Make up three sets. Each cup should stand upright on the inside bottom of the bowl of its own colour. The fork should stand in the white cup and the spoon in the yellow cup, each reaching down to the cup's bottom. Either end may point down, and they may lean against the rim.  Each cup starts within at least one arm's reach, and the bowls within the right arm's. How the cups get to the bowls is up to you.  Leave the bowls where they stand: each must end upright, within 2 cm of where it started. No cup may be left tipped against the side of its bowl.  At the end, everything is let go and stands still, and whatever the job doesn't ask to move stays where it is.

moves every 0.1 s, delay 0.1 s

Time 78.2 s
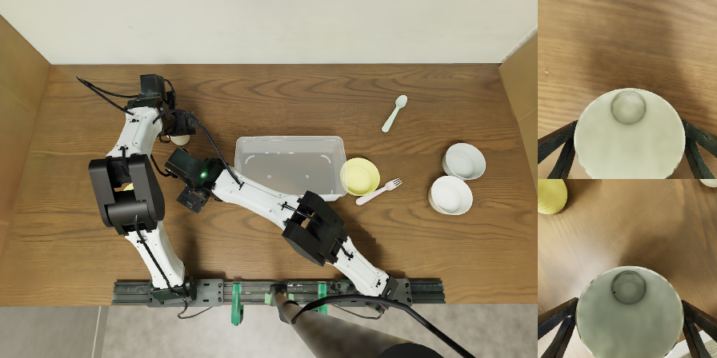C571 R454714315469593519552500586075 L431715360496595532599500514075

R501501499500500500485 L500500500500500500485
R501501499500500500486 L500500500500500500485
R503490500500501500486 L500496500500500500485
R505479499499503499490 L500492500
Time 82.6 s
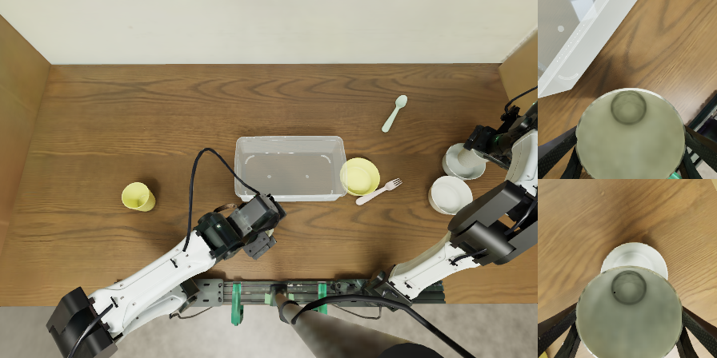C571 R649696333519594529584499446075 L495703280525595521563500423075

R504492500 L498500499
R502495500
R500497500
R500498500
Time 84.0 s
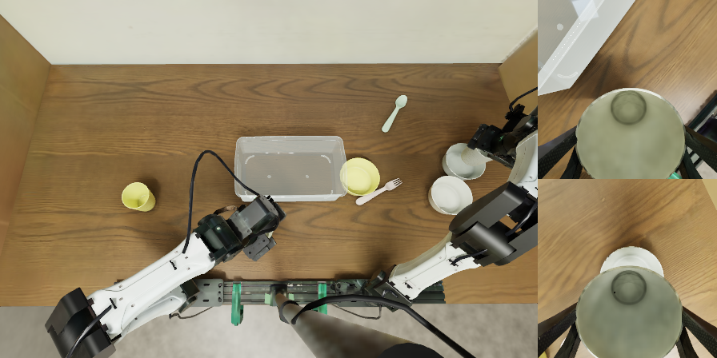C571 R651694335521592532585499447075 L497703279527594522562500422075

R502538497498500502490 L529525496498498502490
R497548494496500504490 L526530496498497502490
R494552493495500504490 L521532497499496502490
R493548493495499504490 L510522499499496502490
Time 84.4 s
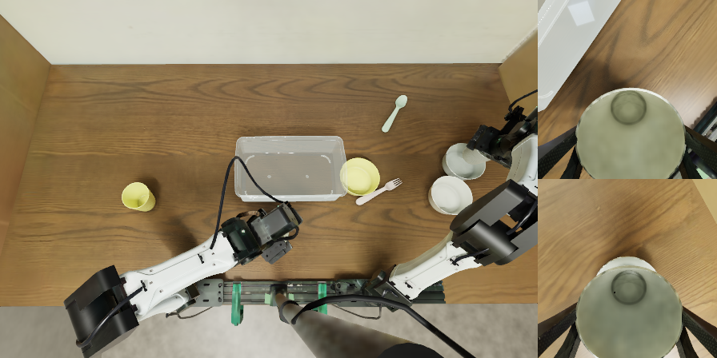C571 R654701336523591534584499446075 L508711278528594521561499421075

R493543493495499504490 L501513500499496503490
R494536494496499503490 L499505502499497502490
R493532494496500503490 L500504502
R493526493496500503490 L500504501
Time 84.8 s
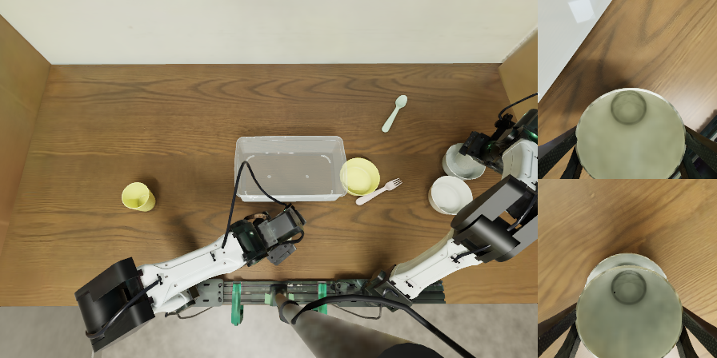C571 R654708335523591534585499447075 L508714278526594521563500422075

R493522493496500503490 L500504502
R494520494496500503490 L500502502
R494520494496500503490 L501501502
R494519494496500503490 L501499502
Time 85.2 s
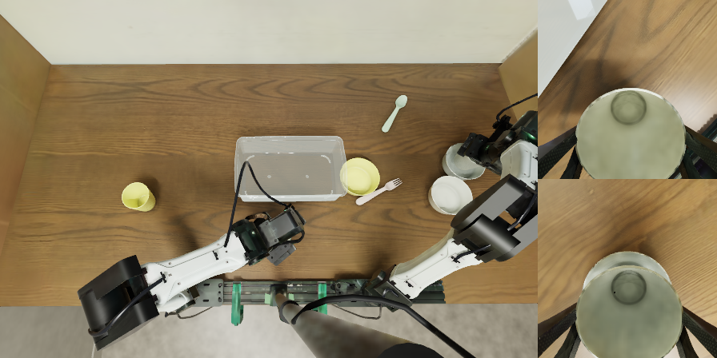C571 R653709335522592533585499447075 L508715277525595520563500423075

R495517495497500503490 L501499502
R496510497 L502499502
R498503499 L502499501
L502499501
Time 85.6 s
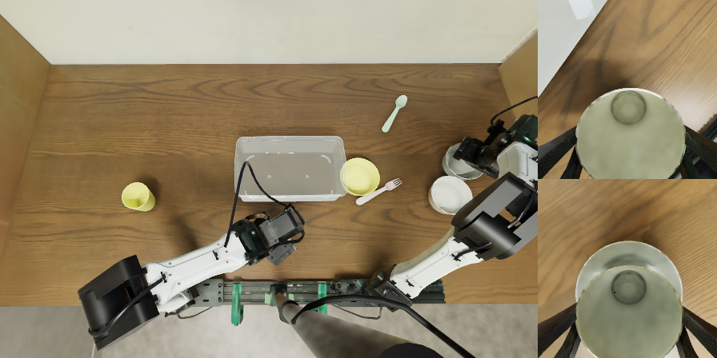C571 R652713334520593531585500447075 L508715277525595520564500423075

L502499501
L501499501
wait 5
R499501500500500500519 L501499501501500500518
R499500500500500500519 L501499501501500500518
R499500500499500500513 L500499501500500500513
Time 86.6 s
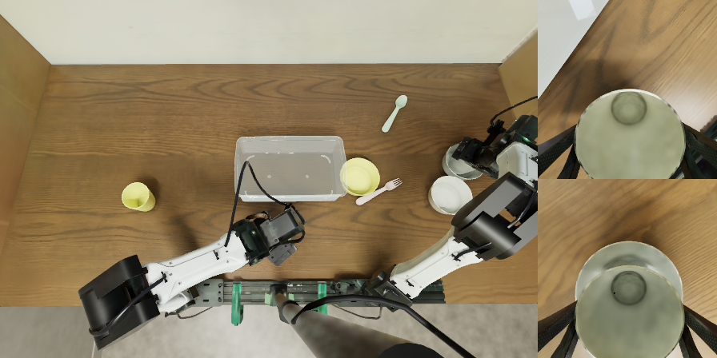C571 R652714333520593530585500447093 L508715278524595521564501423091

R501497501 L501498500
R501497501 L501498499
R502497501 L501499499
R502486501 L500489499
R502476501 L500478498
R504457504502499498500 L500463498500499498500
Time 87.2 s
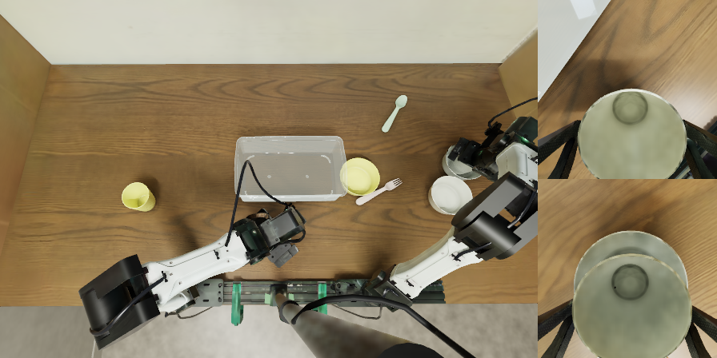C571 R650714332517594528585500447093 L507714278523595520564501423092

R505442506504498496500 L501451500501497497500
R497435503504493495500 L492449503502491496500
R490432501505489494500 L483453506502485496500
R473438494505484494500 L465463509502478497500
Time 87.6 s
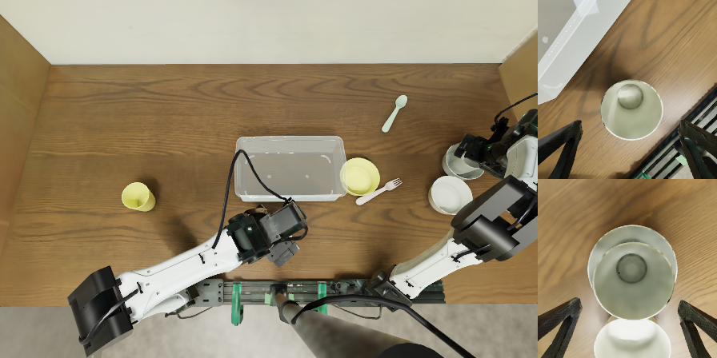C571 R648702329514596524586500450093 L505698277522595521568501427092

R459447489505480495500 L454469515502472498500
R439463481504476496500 L442477518502468498500
R427478474502473498500 L438481520503466498500
R422489471501471499500 L432487519502464499500
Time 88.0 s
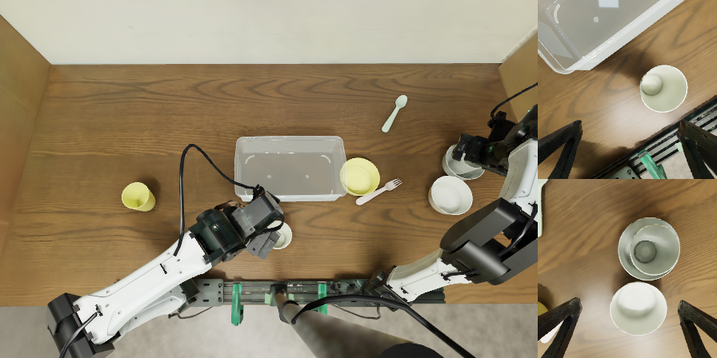C571 R635691324513595528594498465093 L491690281517595527585500448092

R422491471501470499500 L428493517501464501500
R421495469501469499500 L428499515500465501500
R421497469501468499500 L429503513499468501500
R422500468501468500500 L434506509498472502500
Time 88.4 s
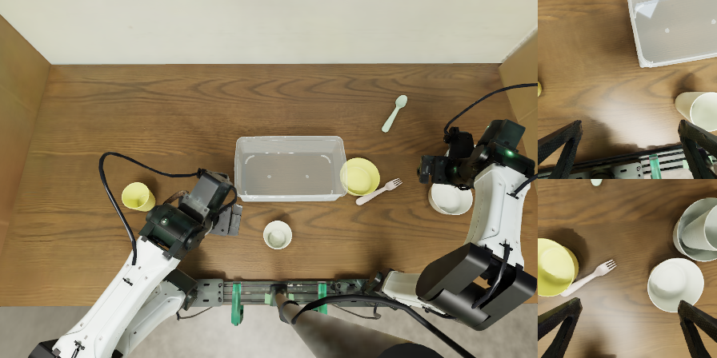C571 R609689314504595530600497495093 L468685290505593535599499489092

R423502468501468500500 L440510504496476502500
R423505468502469501500 L453511500496483501500
R423506468501469501500 L464511499496487500500
R423507466501470502500 L481511498496495499500
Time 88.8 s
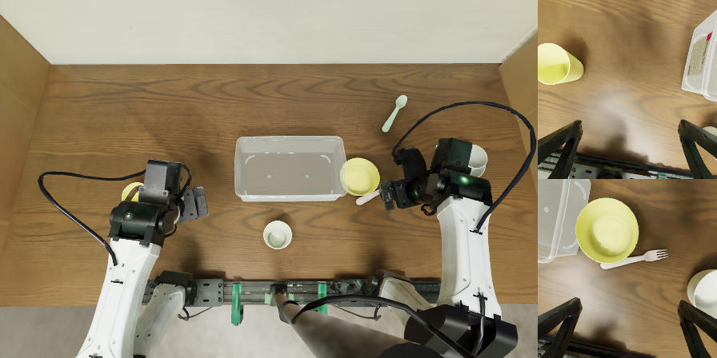C571 R580690302493595529594497535093 L446684295491593535597501524092

R425508466500472502500 L493511497496499499500
R427509464500475503500 L500509496497502499500
R429510463499478503500 L501508495497502499500
R432510464499481502500 L501508495497502499500
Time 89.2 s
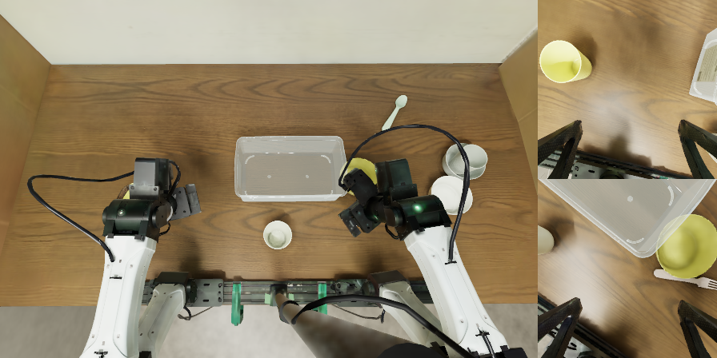C571 R552693291480595523573498569093 L445685295491594534597501525092

R434509467500484502500 L501508496497501499500
R439509470500488502500 L501508496
R444510472499490501500 L500507496
R460510479499495499500 L500504497
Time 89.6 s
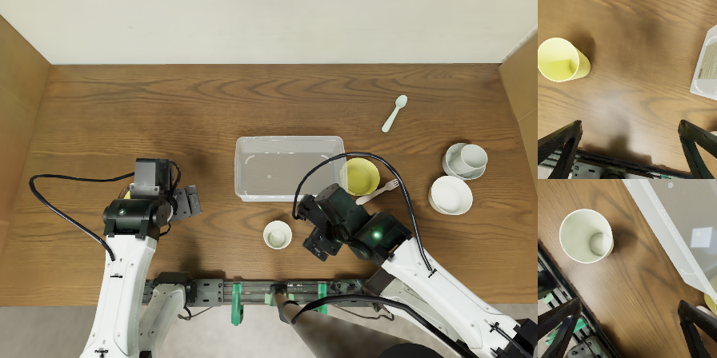C571 R531694281471594519554500584093 L445686295491594532597500524092

R472507485500499499500 L500502499
R486501495502502501500
R493496501503503502500
R498496504502503501500
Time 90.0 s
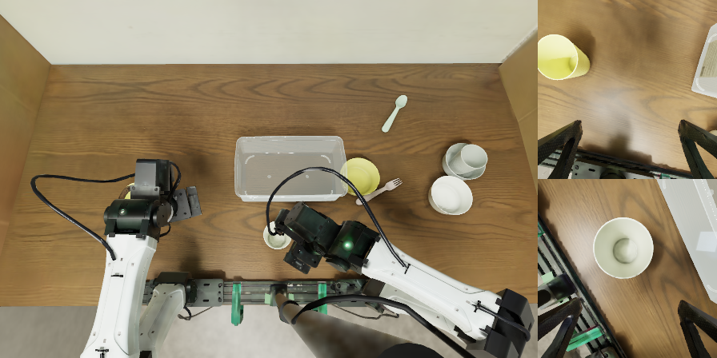C571 R522698275473595514548501588093 L445687294492594532597501524092

R498496504502503501500
R498496503502502502500
R497496503502502502500
R497496503
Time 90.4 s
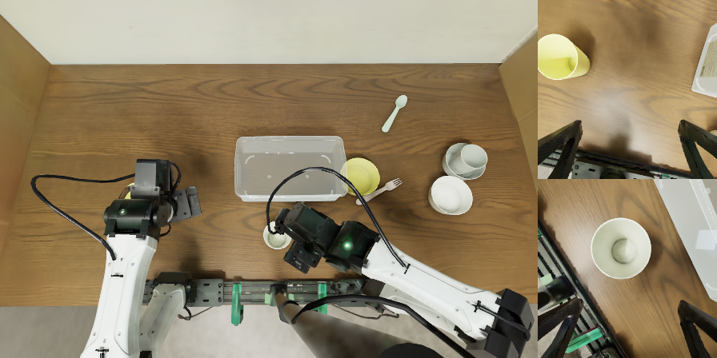C571 R522698276473595516550500587093 L445687294492595532597501524092

R498497502
R499497502
R499497501
R499498501
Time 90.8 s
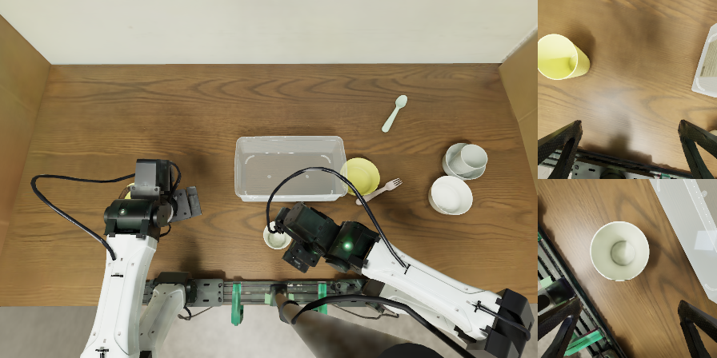C571 R522698276472595516551500586093 L445687294492595532597501524092

hold
hold
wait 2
R496507498
R491515497
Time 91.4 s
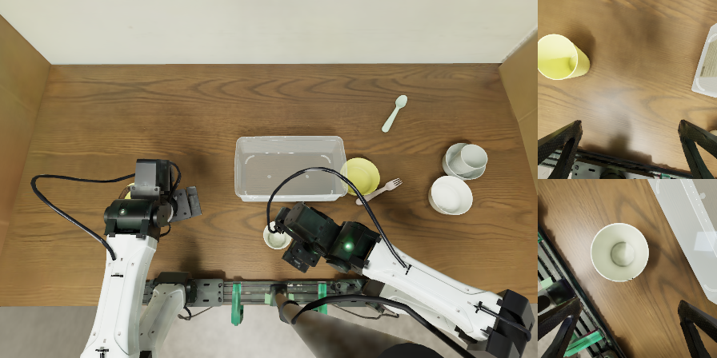C571 R521697277471594517551500586093 L445687294492595532597501524092

R489525496
R492537495497500495500
R492539499496501494500
R491537503497501494500
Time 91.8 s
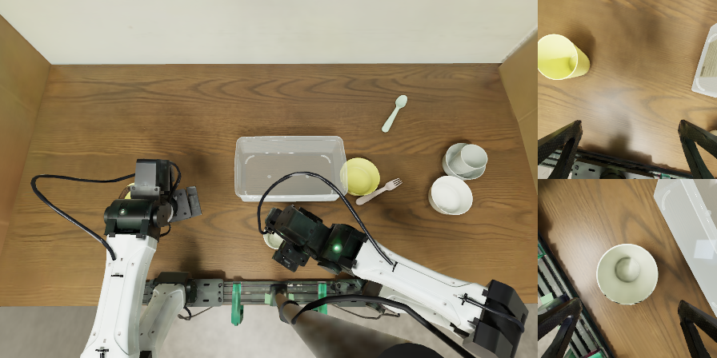C571 R513703278468593519550500587093 L445687294492594532597501524092

R493533504497501495500
R495531502497500495500
R499526500497500495500
R502523498497500495500
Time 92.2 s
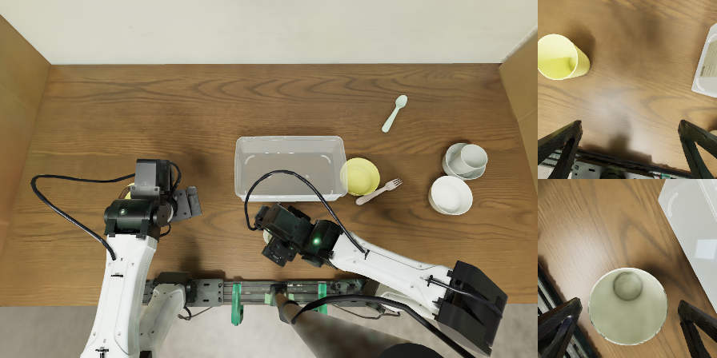C571 R508709281468593519550500586093 L445687294492594532597501524092

R505517497498500495500
R507514496498500496500
R507512495498500496500
R507512495498500496500
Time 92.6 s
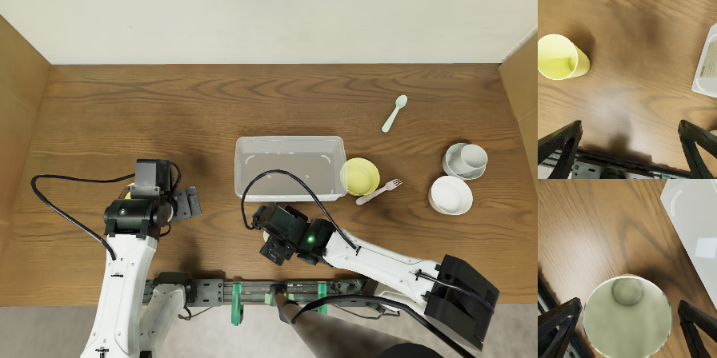C571 R507711281469593519550499586093 L445687294492594532597501524092

R508512495498500496500
R508512495498500496500
R507510496498500497500
R504506497
R502503498
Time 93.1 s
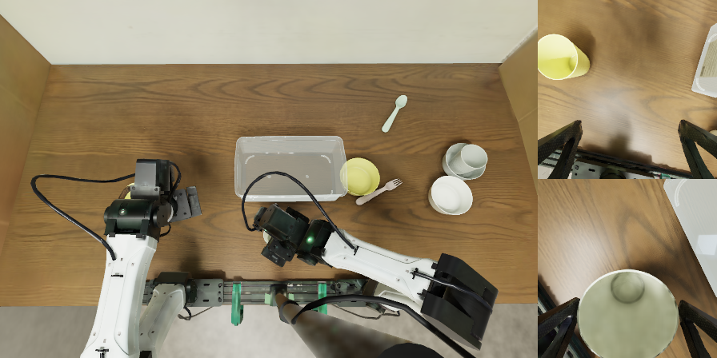C571 R509713280471594517550499586093 L445687294492594532597501524092

hold
hold
hold
hold
R500500500500500500467
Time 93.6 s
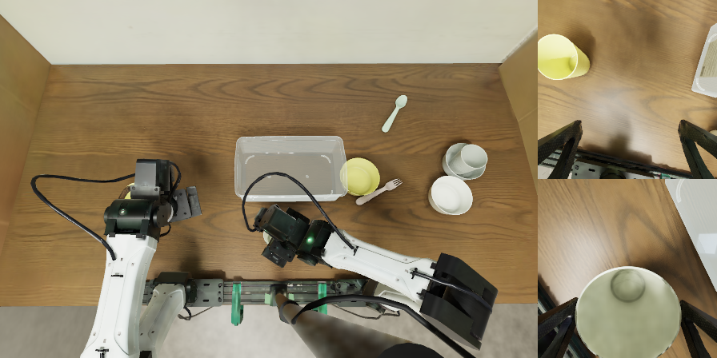C571 R510714280472594517550499586093 L445687294492594532597501524092

R499500500500500500468
R499499500500500500485
R499499500500500500485
R500493500500501500485
R501487500500502500490
R513479502499507500490
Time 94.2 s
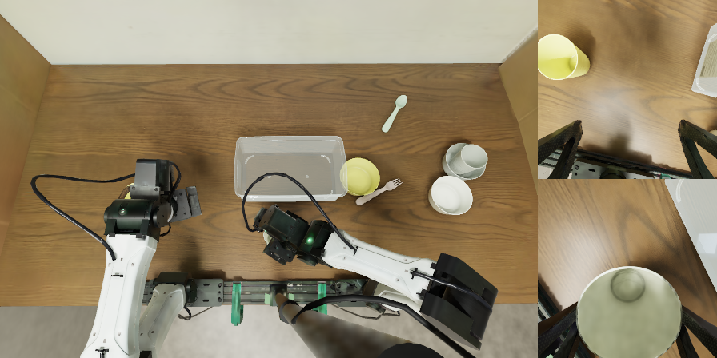C571 R510714280473595517551499586076 L445687294492594532597501524092

R523471505500511502490
R536466510501517504490
R549468515502522505490
R563475516501526503490
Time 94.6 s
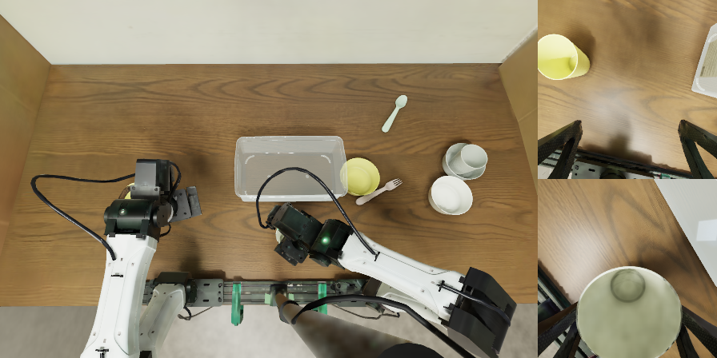C571 R522706280476595519563501577076 L445687294492594532597501524092

R571483514501528501490
R573487515501529501490
R574488517502530501495
R574491517502529500495
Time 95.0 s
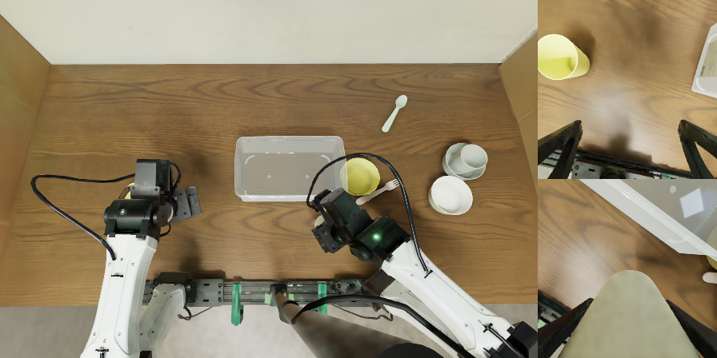C571 R545701285484595526586500552066 L445687294492594532597501524092

R572492516502528498495
R571493515502527498505
R571491516502526499500
R572487518502525500500
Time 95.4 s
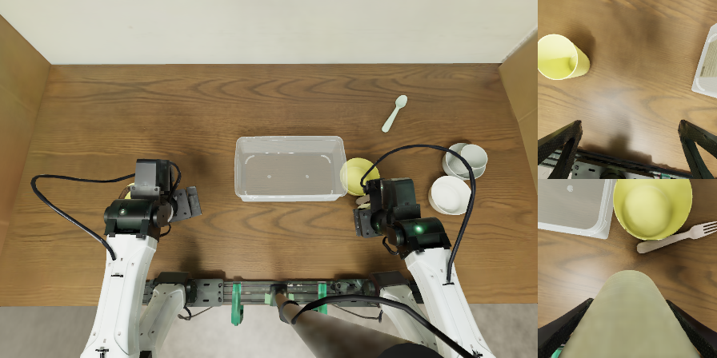C571 R575700290500595531600497507066 L445687294492594532597500524092

R572483524503524500500
R574478528506523500500
R576477528506522500500
R576479526505521500500
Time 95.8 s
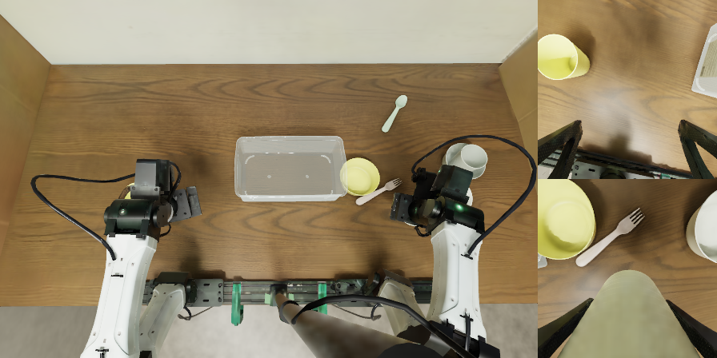C571 R600699295509596527596498472066 L445687294492594532597500524092

R576478527505521499500
R573479525505519498500
R571479523505519498500
R557481517505516498500
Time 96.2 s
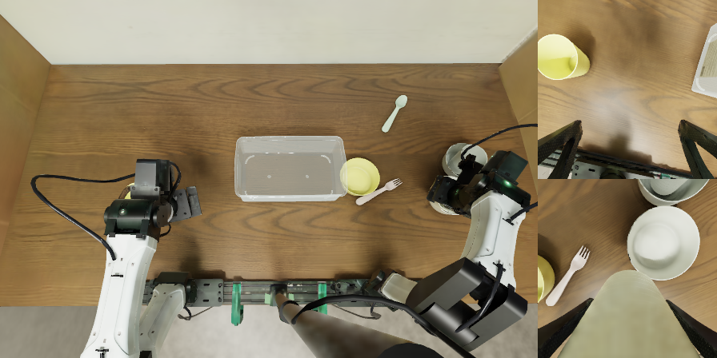C571 R620697301514596525588499453066 L445687294492594532597500524092

R546483514504513498500
R528485508504507497500
R517486505503504497500
R510487503503502497500
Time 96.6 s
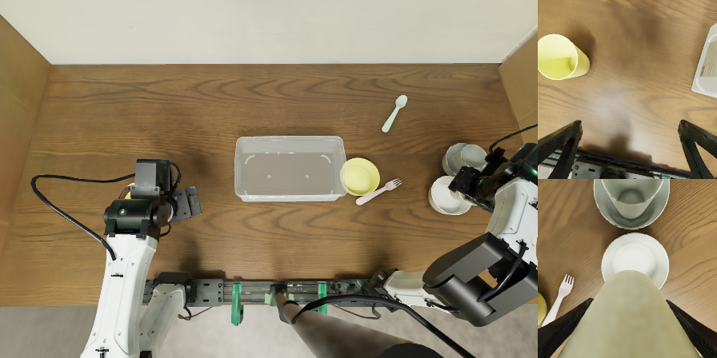C571 R632696304517596524582500443066 L445687294492594532597500524092

R510487504503502497500
R510486504503502497500
R509487504503501497500
R508489503502501498500
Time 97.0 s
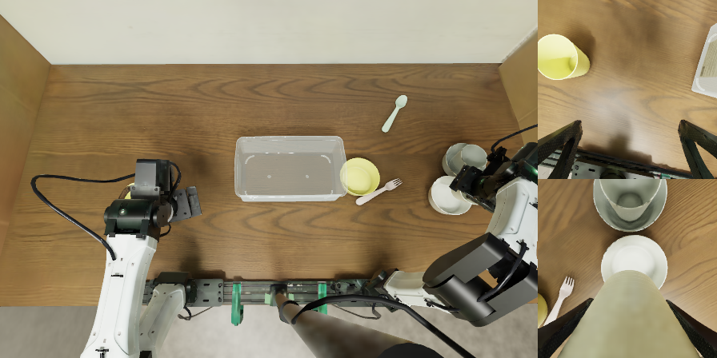C571 R633694305518595525582500443066 L445687294492594532597500524092

R504494501
R502497500
hold
hold
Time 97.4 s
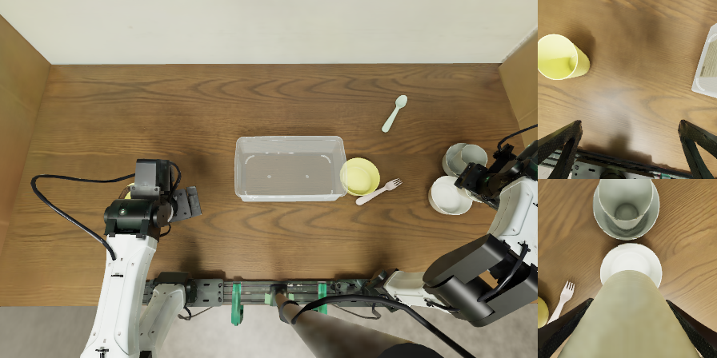C571 R634692306520594527581499442066 L445687294492594532597500524092

hold
hold
hold
R501505501499506502500
R502510502498512504500
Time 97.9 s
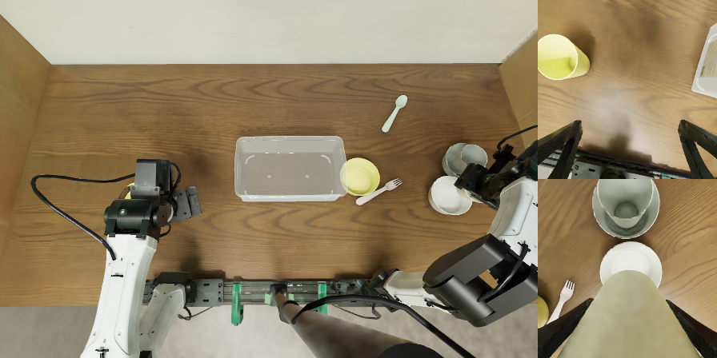C571 R634693306519595526581500441066 L445687294492594532597500524092

R503520503495522508500
R504527504493530511500
R505534505492537513500
R504537506491541513500
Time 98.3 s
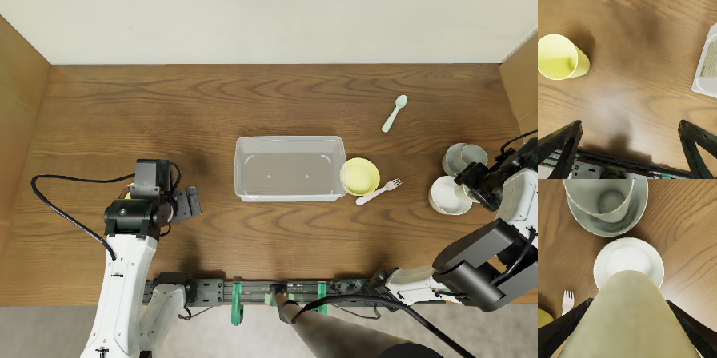C571 R636701306513598514563503422066 L445687294492594532597500524092

R503540505492540512500
R502542505492538510500
R500542503494529507500
R498541502496521505500
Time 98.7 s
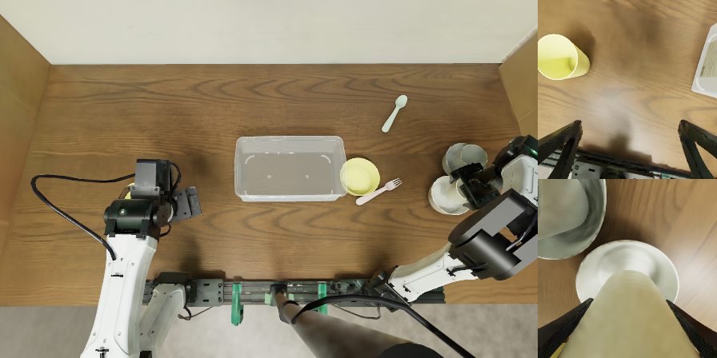C571 R637715307502600501530500405066 L445687294492594532597500524092

R498527502498512502500
R495515499498507502500
R494509498498503501500
R494507498
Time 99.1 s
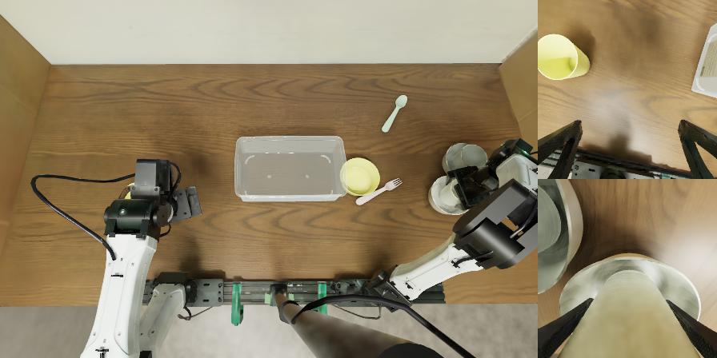C571 R637720308501600500520500402066 L445687294492594532597500524092

R494507498
R494507498
R494507497
R494506496
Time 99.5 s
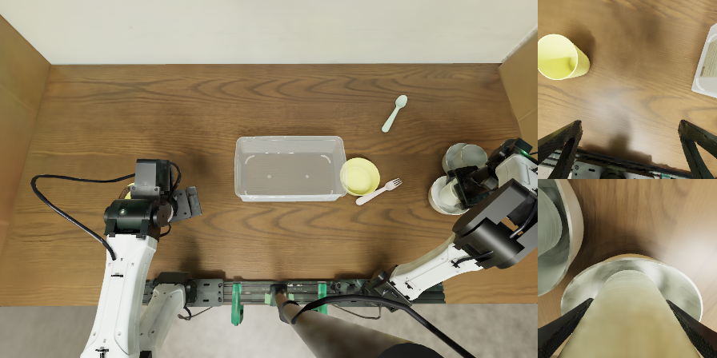C571 R637720308501600500519500402066 L445687294492594532597500524092

R496505497
R498503498
hold
hold
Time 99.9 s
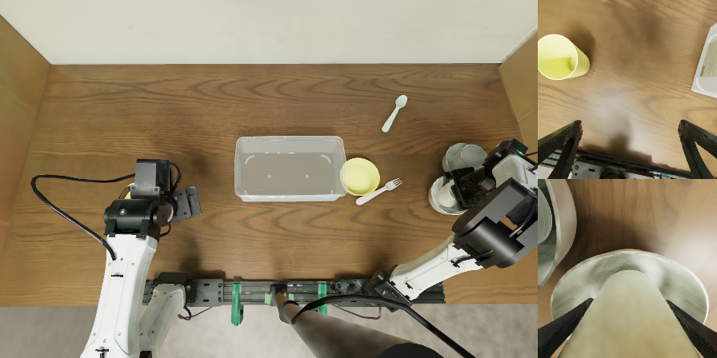C571 R636721308501600499519499402066 L445687294492594532597500524092

hold
hold
R500500500500500500519 L492503501500498500500
R500500500500500500519 L484505503500495500500
R498488500500500500511 L469511504500491500500
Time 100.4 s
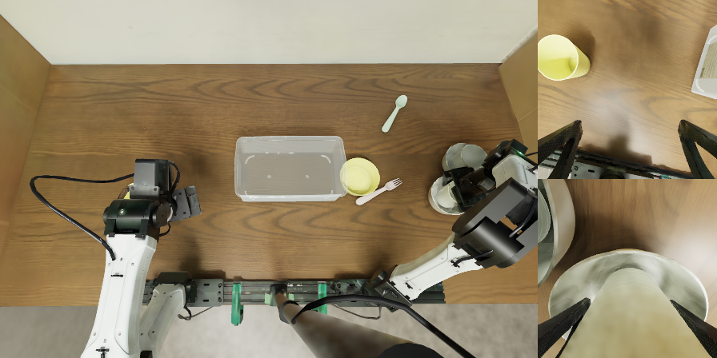C571 R636721308501600498519498402078 L444687295491594532596500526092

R496477499501500499500 L459516505499489500500
R494458500 L453519504498488500500
R495439503505500498500 L452521504498489500500
R495426508506499498500 L456519504498490500500
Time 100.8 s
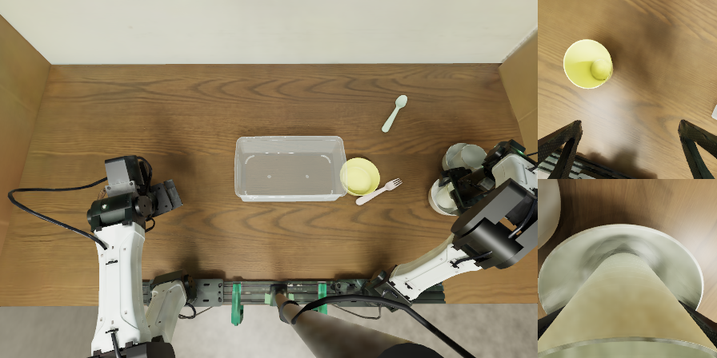C571 R631716304496600493520494402084 L427693298485594531589500545092

R495422512507498498500 L460518503498491500500
R482441514506496502500 L476512501498495500500
R472459515505494505500 L490507498
R460481516503492508500 L498502498
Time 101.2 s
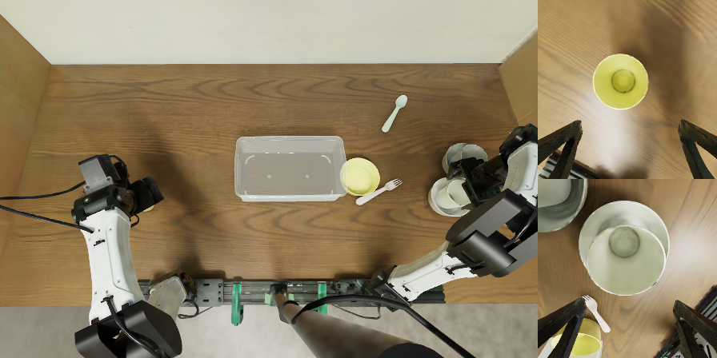C571 R627701305494599491523493403084 L417697300482594528585501552092

R455494518502492510500 L498501498
R450506517502491511460 L498501498
R445518513500492514460 L498501498
R445526510498492515476 L499501499
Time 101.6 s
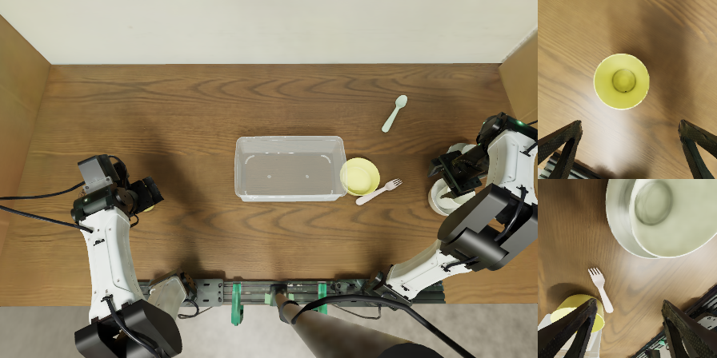C571 R611703309484598487537494407045 L417697299482594528585501552092

R449529512498493514494
R457528509498495513500
R463523507498496512500
R477512505500499509500
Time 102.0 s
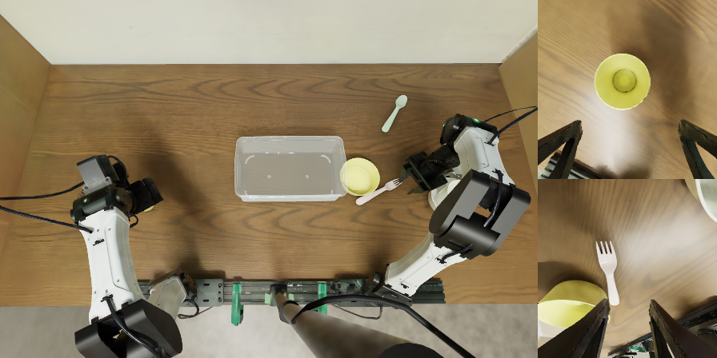C571 R597713312475595481546495411039 L417697299482594528586501552092

R487504504501501506500
R493499503502502504500
R495498502501501503500
R496498502501501503500
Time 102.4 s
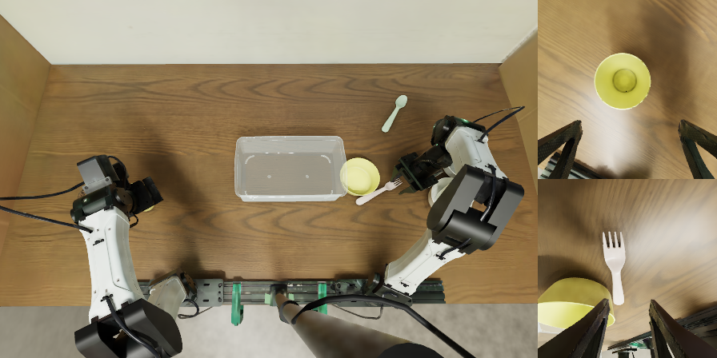C571 R595714313472594481546496411039 L417697299482594528586501552092

R496498502501501503500
R497498502
R499498502
hold
